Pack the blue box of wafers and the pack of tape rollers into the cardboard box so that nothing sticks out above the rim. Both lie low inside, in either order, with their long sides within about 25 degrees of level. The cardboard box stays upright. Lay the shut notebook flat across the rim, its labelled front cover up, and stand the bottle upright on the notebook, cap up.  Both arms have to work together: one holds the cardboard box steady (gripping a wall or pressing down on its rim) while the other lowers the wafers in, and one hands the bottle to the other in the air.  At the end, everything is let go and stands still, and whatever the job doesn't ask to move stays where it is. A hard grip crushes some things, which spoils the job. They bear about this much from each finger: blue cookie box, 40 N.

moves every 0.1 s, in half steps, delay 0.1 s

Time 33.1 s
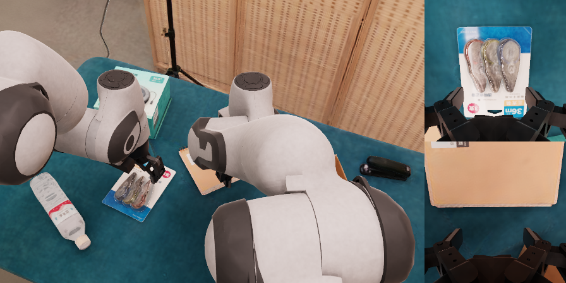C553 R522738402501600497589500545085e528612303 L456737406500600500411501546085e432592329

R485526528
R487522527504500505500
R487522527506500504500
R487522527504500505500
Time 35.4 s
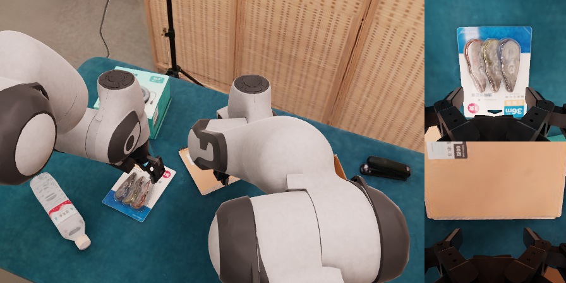C553 R520741406499600499589501545085e528616306 L456737406500600500412500547085e433592329

hold
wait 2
R501514502 L501514502
R501528502 L501526502
R503528501 L501526502
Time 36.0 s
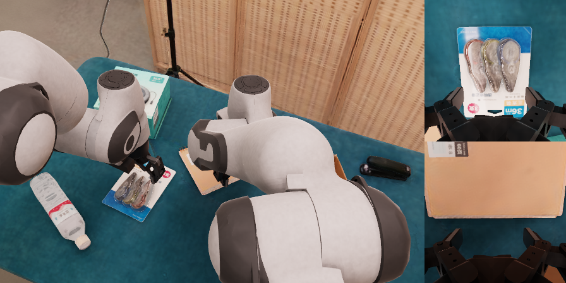C553 R520741405499600499589501546085e528616306 L456738406500600500412500547085e433592330

R502534506 L501534504
R502536510 L503536503
R502538514 L504534505
R500534517 L504528505
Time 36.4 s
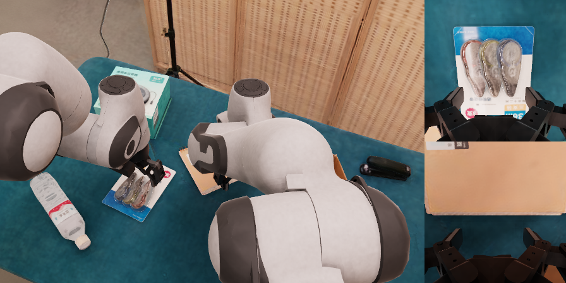C553 R520743404499600497589502546085e528616306 L456741406500600500412500547085e433593332

R501532519 L507524506
R500528522 L507522508
R500528522 L507524508
R500528522 L507526506
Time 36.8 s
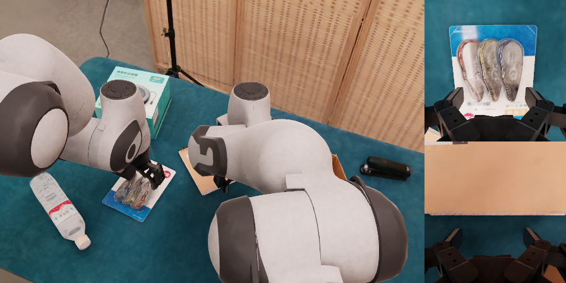C553 R520745403499600497589502546085e528617307 L456744406500600500412500547085e434595334

R500528522 L507524506e495514524
R500526522 L507518506e493512520
R500524522 L505512507
R500522522 L503506507
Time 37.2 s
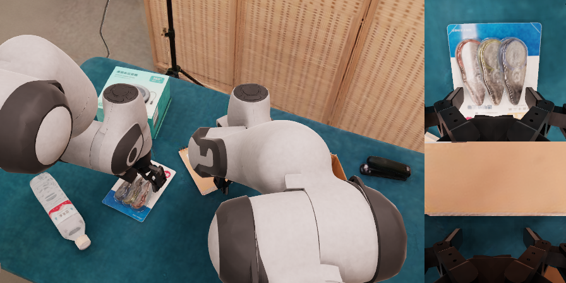C553 R520746403499600497589502546085e528618307 L456747405500600500412500548085e435596336

R501520523 L501504508
R500518522 L500504506
R500514517 L501504504
R501508513 L501504502
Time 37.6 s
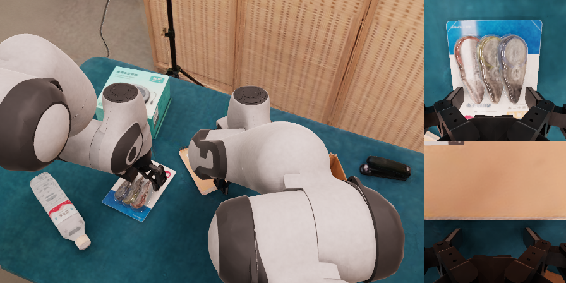C553 R520748404499600499589501546085e528619308 L456747406500600500412500547085e434597337

R501502508
R501498504
R503494501
R503496497
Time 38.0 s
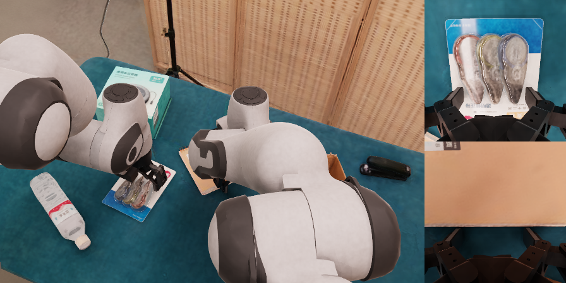C553 R520749406499600499589501546085e528621309 L457748406500600500411501546085e434597337

R502496495
R502498495
R500498494
R500498494
R500498494
R500498494
R500498494
R496498500 L499498498500500500460
R494498507 L499498498500500500460
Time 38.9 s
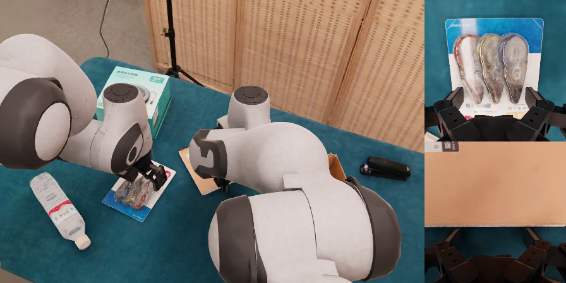C553 R520749406499600500589501546085e528621309 L457748407500600500411501546083e434597337

R490498513 L499498498500500500460
R486500519 L499500498500500500460
R479500532 L499472498500500500460
R473502545 L499444498500500500460
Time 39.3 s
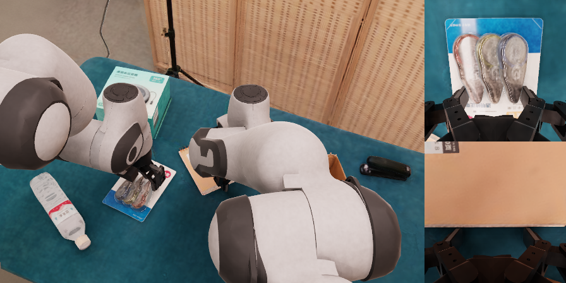C553 R520749407499600499589501546085e528621309 L457747407501600500411501546071e434597337

R473506550 L508414493499496496490
R473510550 L513390484497492493490
R475512545 L519380477496490489490
R479512539 L529380465492484480490
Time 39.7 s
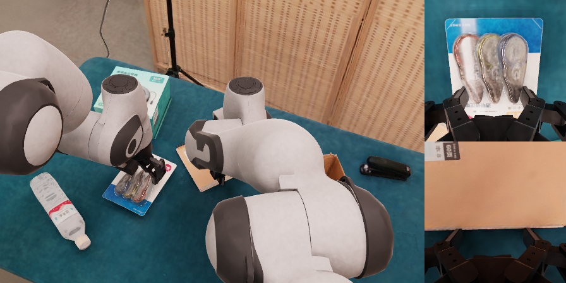C553 R518748411499600499589501546085e528624311 L458740408501600501411501545071e432594333

R479510534 L537386453491478473490
R482510529 L541398447490478470490
R484482519 L547392440488476466490
R489454511 L556382434489474461490
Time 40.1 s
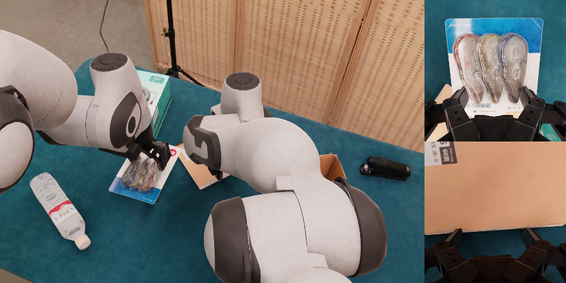C553 R517748414499600499589501546085e527626312 L463725406512599499407512535071e429588322

R491410506500500500460 L562368434489472457490
R495370498500500500460 L565360431488470455490
R493354492499504507461 L567356430490470454490
R491354484497506514476 L567358430490468454490
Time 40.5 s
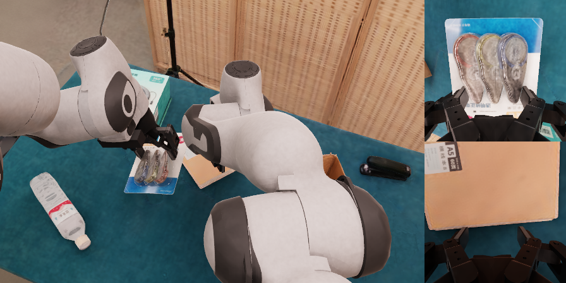C553 R516738416500600499589500545062e527623310 L472709401530595497406530518071e426583309

R490374474492512529490 L563370431491470456490
R486394465489516541500 L562382434491472461490
R482408462488520550500 L545418445492482471490
R482412460488518555500 L531450455496490480490
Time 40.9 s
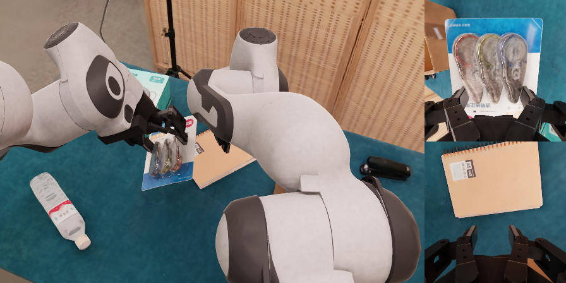C553 R516718415490599497592511539045e531614305 L480692395547588500412547503071e422581296

R478410461490516556500 L521474466497496486490
R474404463490516556500 L517486472496498489490
R472400464490516556500 L516488476496498489490
R471398464492514555500 L517484478497500488490
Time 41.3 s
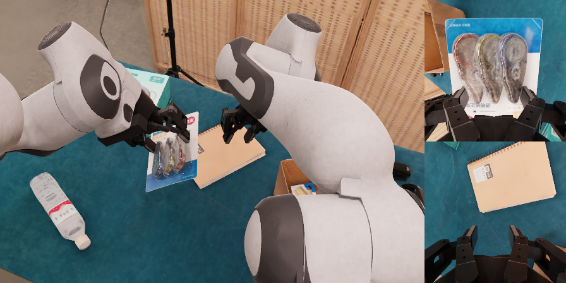C553 R516706411465594493590535526045e539609301 L481689393549587501413549500071e421581291

R471398464493514557500 L514484481498500490490
R473398466495516556500 L508486484500502494490
R476398467495516556500 L503490490
R476398467495516556500 L498494494
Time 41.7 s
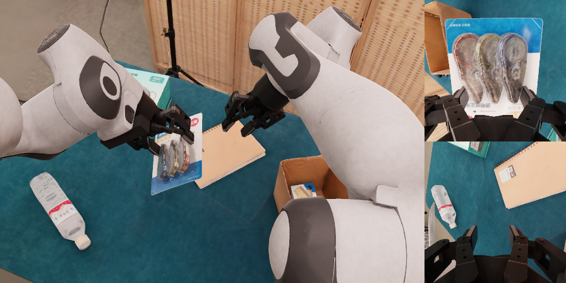C553 R514692407442581493580558514045e544606297 L483687391553585500415553499071e421581290

R474400467495516556500 L496498500
R471404471496518555500
R457424474498516548500 L499504503
R445444477499514541500 L501504504
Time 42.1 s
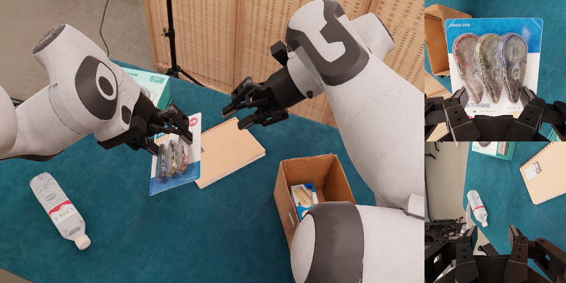C553 R512680404424564495564577502045e548603293 L483687390553585500415553500071e420581288

R432476480502508527500 L503502503
R425496485505504517500 L503502503
R430508492506502510500 L501502504
R444508499509502507500 L501502504
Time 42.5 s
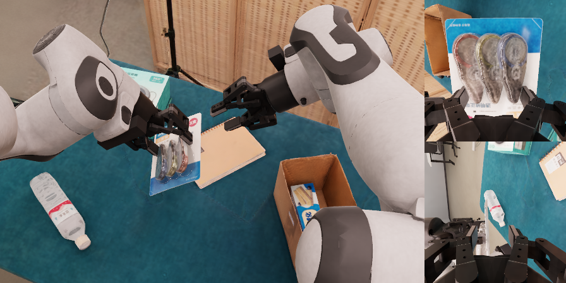C553 R504677401417555496555583497045e549601291 L483687390553585500415553500071e420581288

R454506503509504507500 L501502504
R462502507511504506500 L501502504
R467500509511504506500 L501502504
R471500508511504506500 L501502504
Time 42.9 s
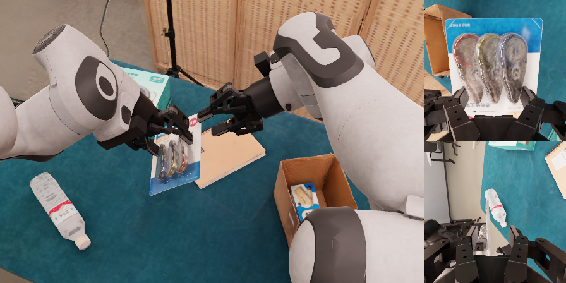C553 R499680400416555495555584497045e547601291 L483687390553585500415553500071e420581288

R471498509511504506500 L501502504
R471498509511504506500 L501502504
R471500509511504506500 L501502504
R471498509509504507500 L501502504
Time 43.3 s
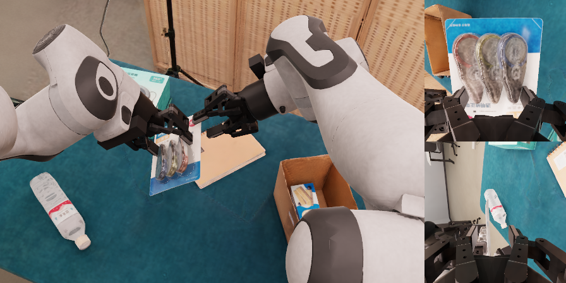C553 R496682399417555496555583497045e547601291 L483687390553585500415553500071e420581288

R478496509509504507500 L501502504
R483492511509504507500 L501502504
R486492512509504507500 L501502504
R488490513511504506500 L501502504
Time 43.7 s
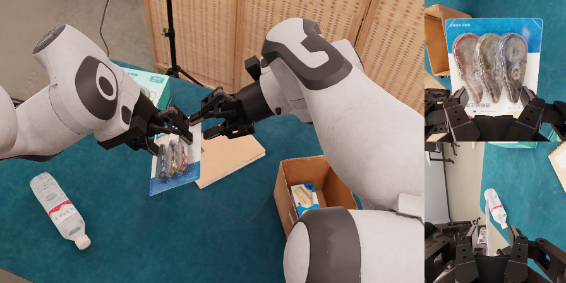C553 R495682399417555495555583497045e546601291 L483687390553585500415553500071e420581288

R487490512511504506500
R489492509509504505500
R493494503506502504500
R496496500
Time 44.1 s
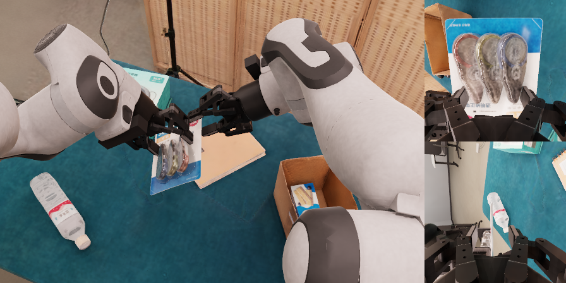C553 R493682401415553499553585499045e546601291 L483687391553585500415553500071e420581289

R499496498
R501496497
R501496497
hold
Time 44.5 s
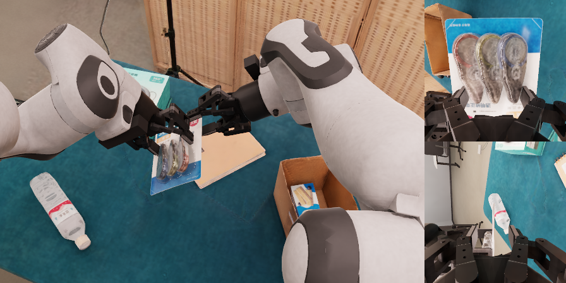C553 R493681401415552499552585500045e546601291 L483687391553585500415553500071e420581289

hold
hold
hold
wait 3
R503500501500500500460
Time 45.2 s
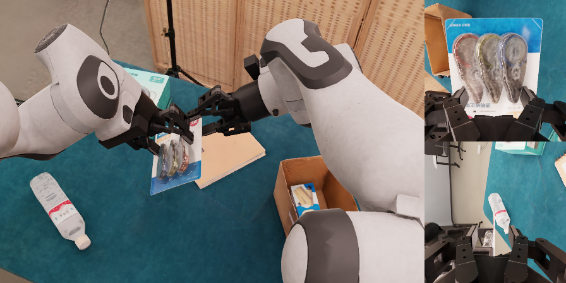C553 R493681401415552500552585500045e545600291 L483687391553585500415553500071e420581289

R503500501500500500460
R503500501500500500460
R501502502500500500472
R501500502500500500486
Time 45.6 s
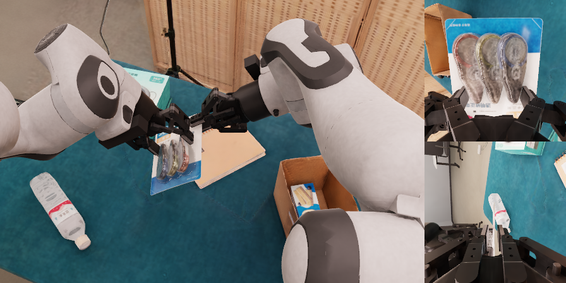C553 R493681401415552500552585500009e545600290 L483687391553585500415553500071e420581289

hold
L499500498500500500515
L499500498500500500515
L499502498500500500515
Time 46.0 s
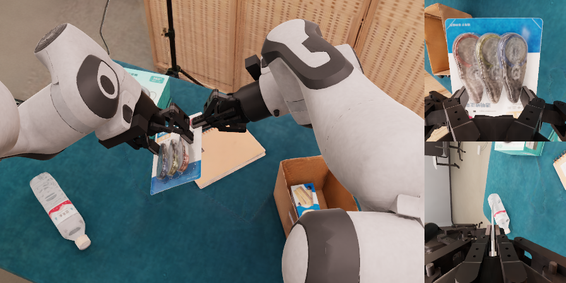C553 R493681401415553500553585500004e546600290 L483687391553585500415553500073e420581289

L499502498500500500509
L482476499
L467450498
R523498493499498492496 L451426501
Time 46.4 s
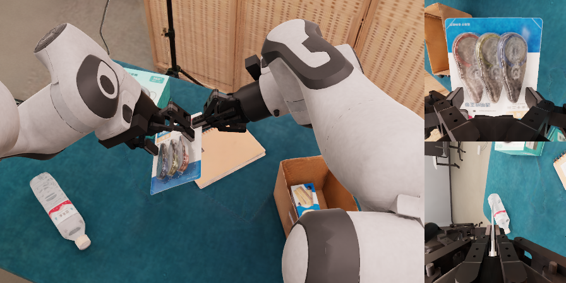C553 R493681401415553500553585500004e546600290 L483686391553585500415553500085e420581289

R548496485500496485496 L440408501
R577494477501494476496 L453430506497490503465
R599492468501492470496 L471462508492480507465
R604490464500490468496 L489492509489476509468
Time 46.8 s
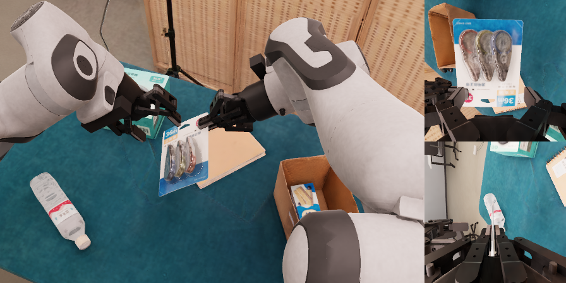C553 R499681400418557500557582502004e546599289 L476677393553585501416553496074e419581284

R606490459499490466496 L502518514485474510483
R604492458499490466496 L508532525483472511500
R598496460497492467496 L510542535486472512500
R599496458497492467496 L512550545484470513500
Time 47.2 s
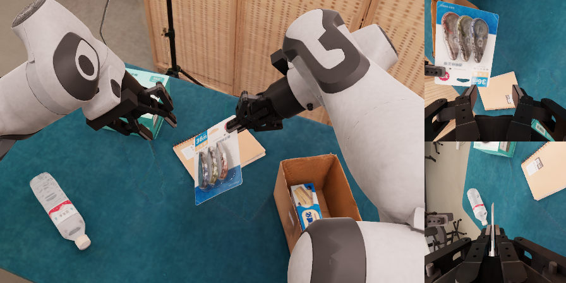C553 R513680397427569498568573506004e546596285 L477677394550586503416550480050e419581284

R601498457497492465496 L514552550484470513500
R599498458497492467496 L514552550484470513500
R601498457497492467496 L515550552484470513500
R603496456497492467496 L515550552484470513500
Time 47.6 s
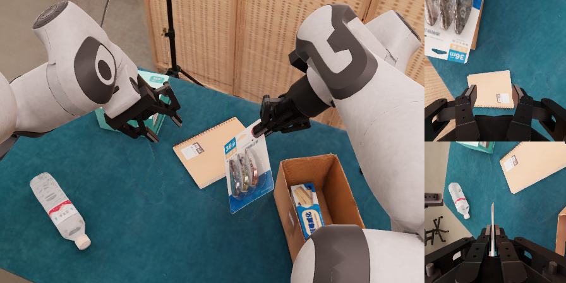C553 R527679393438579497578562509004e546594282 L479683398545589503418543462050e422581291

R602498454499492466496 L515548552486470512500
R602498454499490466496 L515548552486470512500
R603500452498490464496 L515548552486470512500
R601502451499490466496 L514548550486470512500
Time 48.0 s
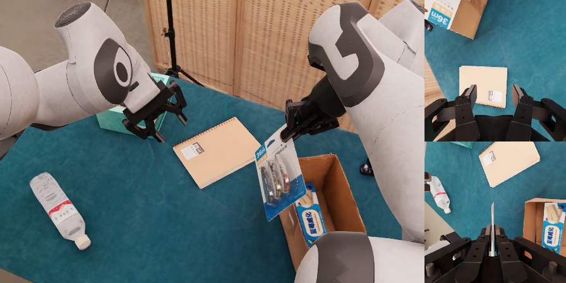C553 R541678390451587496586549512004e546592279 L481689403540592503424535446050e424581299

R595502453498492468496 L518554555484466513500
R594504456498492468496 L520560561482460514500
R568504466499494477496 L524566566480456515500
R543504474500494483496 L528570569478456515500
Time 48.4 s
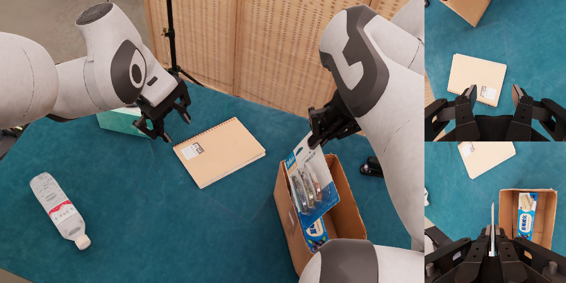C553 R554678385463593495592537515004e546591276 L483695409534594501434525429050e426583309

R525506481500496489496 L528572570478456515500
R517508484498496490496 L531574572478456515500
R516508485498498490496 L533574571478454515500
R516508487499498492496 L532572569478454515500
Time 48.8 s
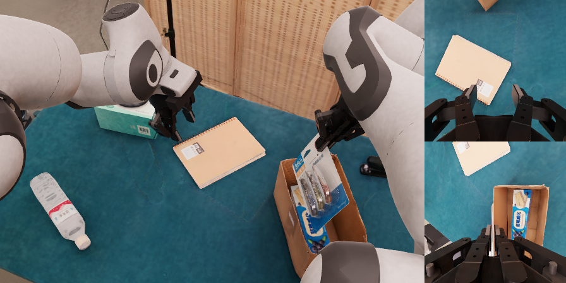C553 R556677384466594495592535516004e546590275 L486704416528596498453512413050e430588321

R511504489500498494496 L529572566476454516500
R508502493 L526570565474456517500
R505500496 L524570566474456517500
L524570566475456519500
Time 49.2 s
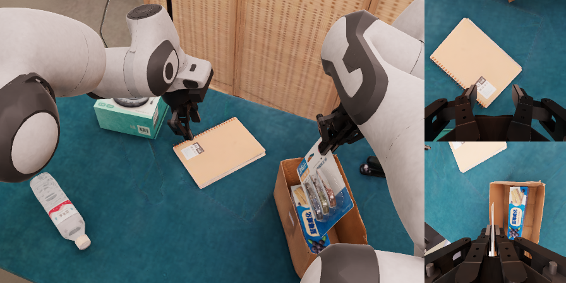C553 R558678383468595494593532516004e546590274 L490713424523597493476499403050e434595334

L524570566475456519500
L524570566476456521500
L525570568478456520500
L525570568478456520500
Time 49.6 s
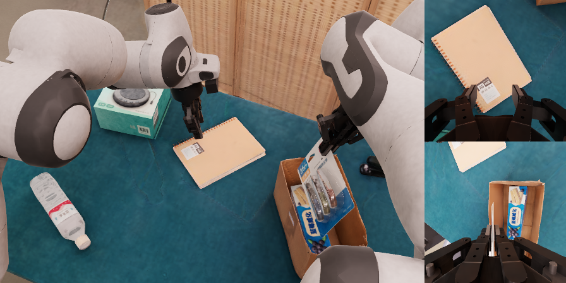C553 R558678382469595494593532517004e545590274 L494722431520597485502485401050e439604344

L517554553485472517500
L518550549484474515500
L515544543486476514500
L515538542486476514500
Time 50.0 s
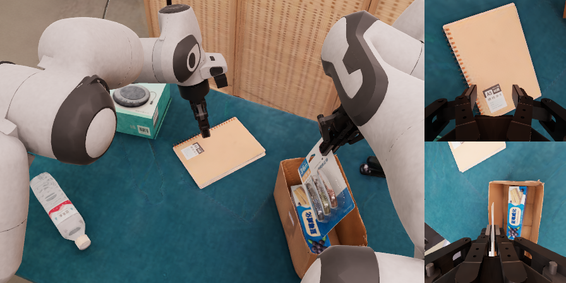C553 R558678382469595494593532517004e545590274 L497730437517596480521476405050e443615352

L512530536492484512500
L513528532493486509500
L513524527493488509500
L512522523493488509500
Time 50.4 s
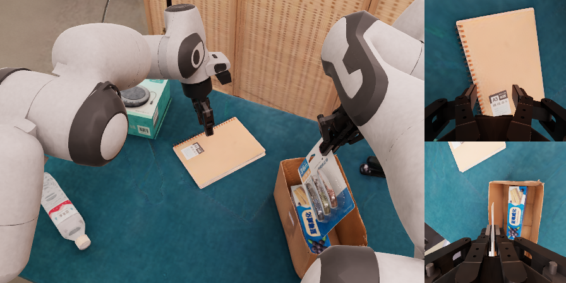C553 R558678382469595494593532517004e545590274 L498734441516596476533472410050e445622356

L513520521493490509500
L513520521494490507500
L513522521494492507500
L513522521494492507500
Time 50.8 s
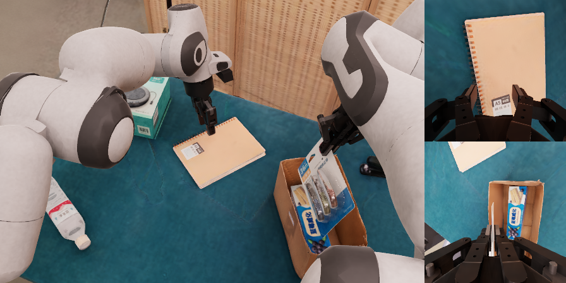C553 R558678382469595494593532517004e545590274 L498736443515595474540470413050e447626358

L513516516496494506500
L512512513
L512508508
L510504504
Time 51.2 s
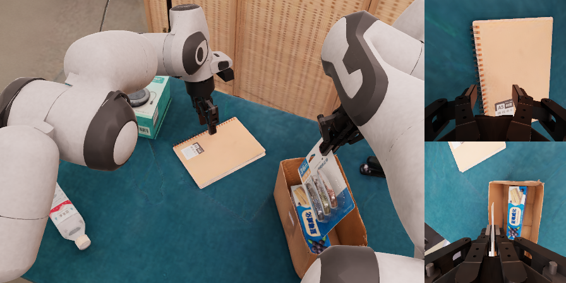C553 R558678382469595494593532517004e545590274 L499738445515595473543469415050e447630360

L508502503
L508502503
L508504503
L508504503
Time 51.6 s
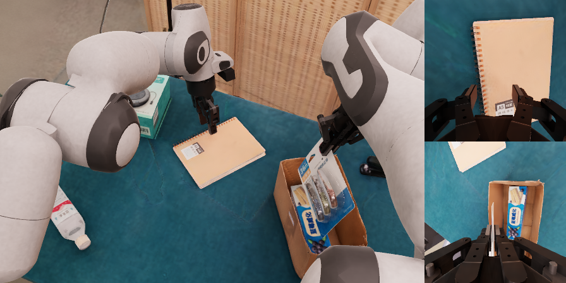C553 R558678382469595494593532517004e545590274 L499738445513595473543470415050e448631360

L505504502
hold
hold
hold
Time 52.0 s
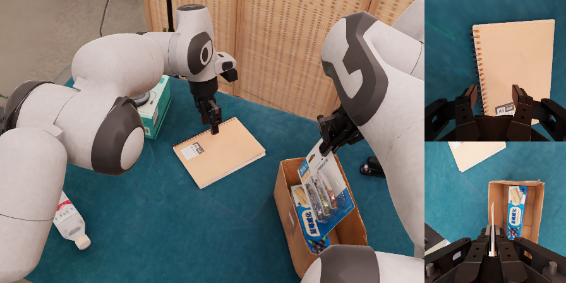C553 R558678382469595494593532517004e545590274 L500739446513595473543470415050e449633360

L499496498
L499496498
L499498498
L499498496
L499498496
L499498496
L499498496
L499498496
L499498496
R498520501 L499498496
R498540501 L500498496
R498566501 L500498496
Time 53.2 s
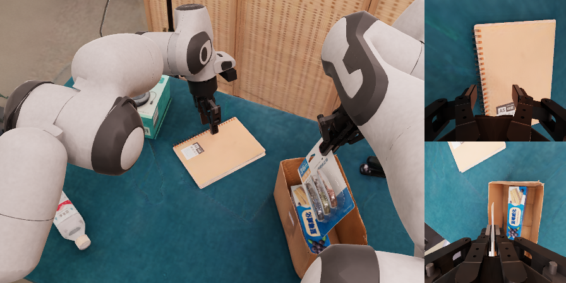C553 R558679383469595494593532517004e546590275 L500739446513595473544470415050e449633360

R499588498 L500498496
R498602494 L500498496
R496606491
R496578491
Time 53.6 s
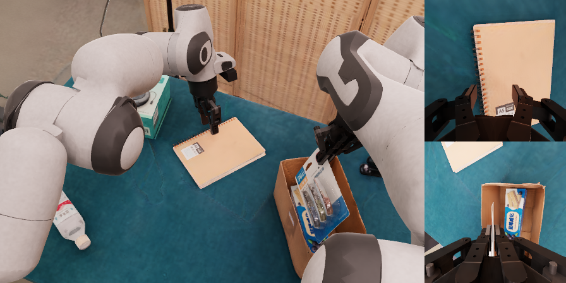C553 R558691384468595494593532517004e547592278 L500739446513595473543469415050e449633360

R496574489 L497496499
R496570491
R496556491
R496558491
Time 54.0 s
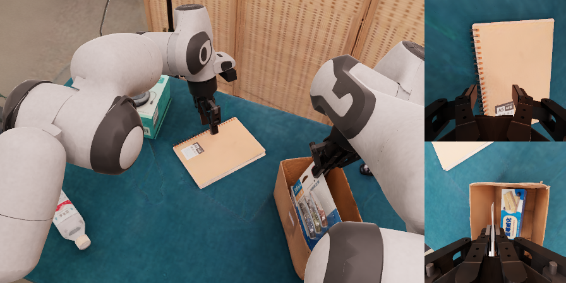C553 R558702384468595493593532517004e549595282 L500739446514595472543469415050e449632360

R496556491
R496542491
R498540490
R498534490
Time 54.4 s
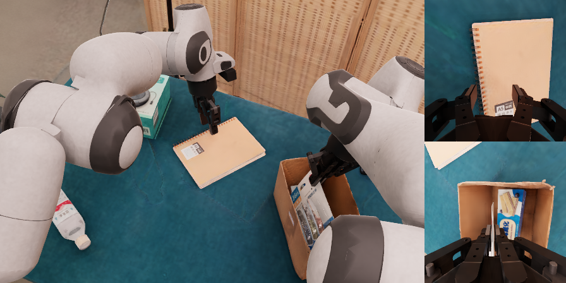C553 R558710384468595493593533517004e550597284 L500738445514595472543469415050e449632360

R498532490
R498522490
R499520492
R499520492
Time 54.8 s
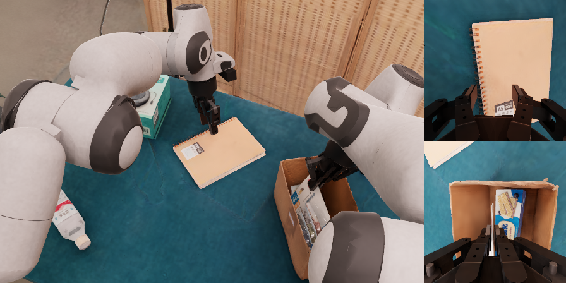C553 R558714384468594493593533516004e551598286 L500738445514595472543469415050e449632360

R499522492
R501524491
R501526493
R501520493
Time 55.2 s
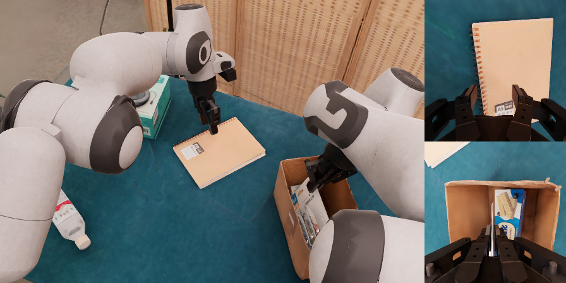C553 R558716384468594493593533516004e551599287 L500738445514595472543469415050e449632360

R501514493
R501510493
R501506493
R501504493
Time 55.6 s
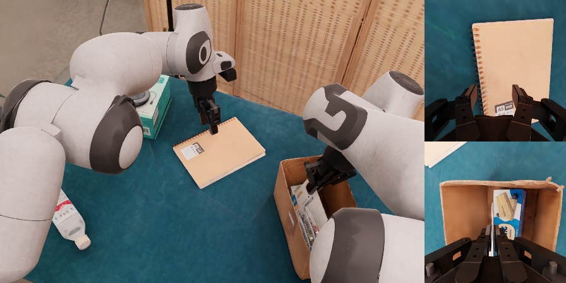C553 R558718384468594493593533516004e552600287 L500738446514595473543469415050e449632360

R501502493
R501500493
R501496493
R501494493
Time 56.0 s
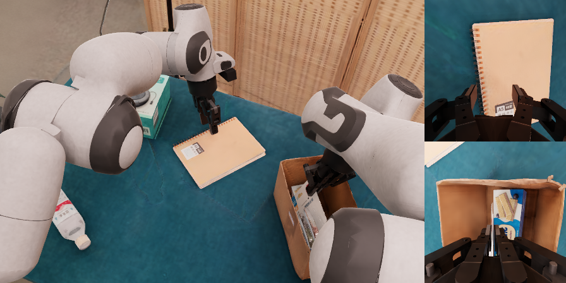C553 R558720384469595494593532517004e552599287 L500738446514595473543469415050e449632360

R500492496
R500492496
R500492496
R500494496
R499496496
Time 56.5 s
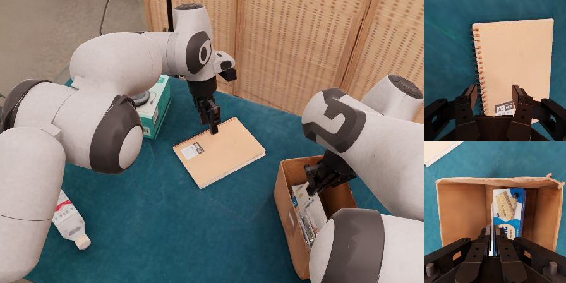C553 R559719383469595494593532517004e551599287 L500738446514595473543469415050e449632360

R497498499
R496500500
R496500500
R496500501
R496500501
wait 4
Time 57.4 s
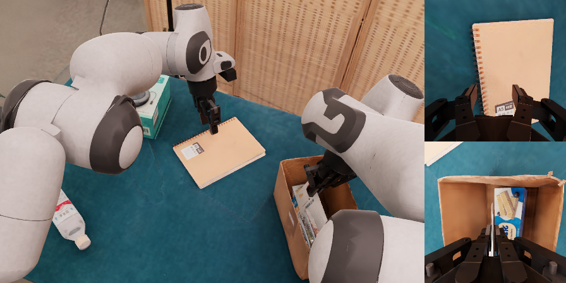C553 R559719383469595494593532517004e551599286 L500738446514595473543469415050e449632360

hold
R500500500500500500514
R500500500500500500513
R500500500500500500513
hold
